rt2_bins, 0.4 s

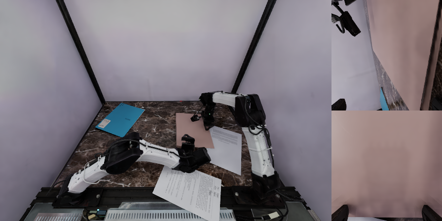R 439 -282 21, 0 -3 -100, 100 -4 0, 86. L 259 -108 58, 94 -5 -35, -34 10 -93, 96. Camera -165 3 675, 76 0 -65, 0 -100 -1

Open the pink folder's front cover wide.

0 128 128 128 128 128 128 27 128 128 128 128 128 128 0
